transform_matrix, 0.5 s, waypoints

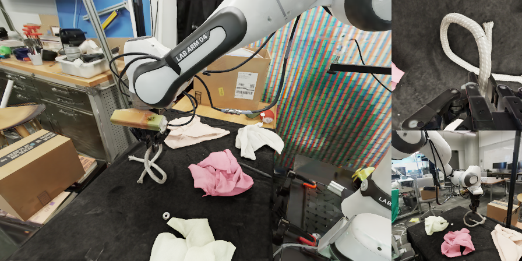R 667 178 114, 0 0 -100, 93 36 0, 12. Camera 292 545 540, 40 -72 -56, -86 -51 4
matrix: -0.356 0.934 0.004 0.667 0.934 0.356 0.003 0.178 0.002 0.005 -1.000 0.114; gripper: 0.012

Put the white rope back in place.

matrix: -0.352 0.936 -0.007 0.665 0.936 0.352 -0.001 0.178 0.001 -0.007 -1.000 0.115; gripper: 0.000
